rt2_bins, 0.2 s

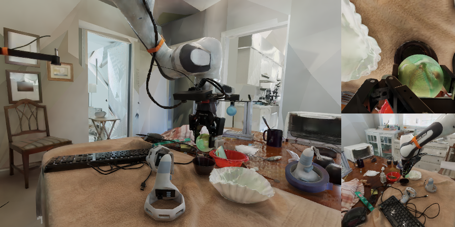R 652 -35 116, -3 -2 -100, 8 100 -2, 62. Camera 172 -384 267, 67 74 -9, 74 -67 3

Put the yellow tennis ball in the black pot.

0 128 130 127 129 128 128 190
